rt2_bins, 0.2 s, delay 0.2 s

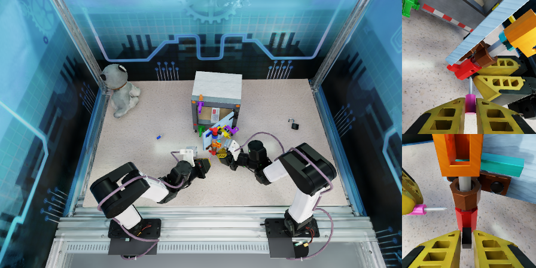R 294 -35 61, 41 85 -34, 90 -44 0, 9. L 257 21 79, 68 -64 -36, -31 -69 65, 9. Camera -151 34 984, 51 1 -86, 0 -100 -1

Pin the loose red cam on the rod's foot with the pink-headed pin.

0 128 128 128 128 128 128 255 128 126 128 128 128 126 255
